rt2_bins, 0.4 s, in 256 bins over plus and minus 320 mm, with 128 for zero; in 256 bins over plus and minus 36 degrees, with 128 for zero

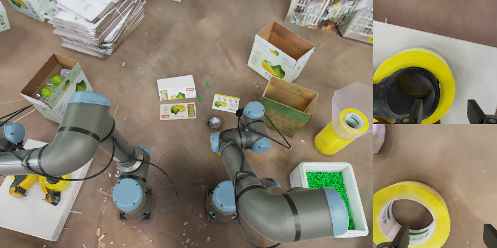R 292 -290 85, 1 0 -100, -8 -100 0, 87. L 176 710 162, 0 0 -100, 100 -1 0, 54. Camera -231 -43 1269, 46 1 -89, 1 -100 -1

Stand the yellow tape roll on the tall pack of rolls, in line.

0 128 128 128 129 129 127 0 128 128 128 128 128 128 99
